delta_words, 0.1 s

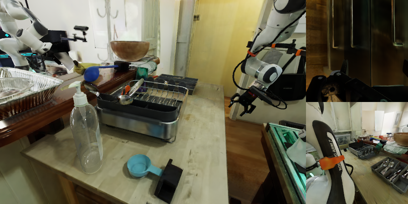R 546 470 834, -55 82 -11, -80 -50 33, 88. Camera 387, 1 45 90, 100 -3 0

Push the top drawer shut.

done
